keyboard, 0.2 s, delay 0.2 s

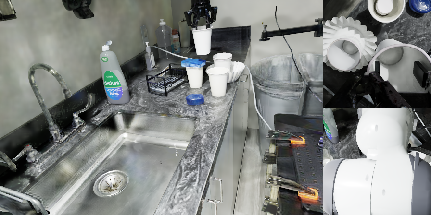R 146 180 961, -1 100 -1, -93 -1 -36, 54. Camera 428, -7 47 88, 99 15 0

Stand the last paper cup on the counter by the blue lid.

> a17 f2 s12 e2
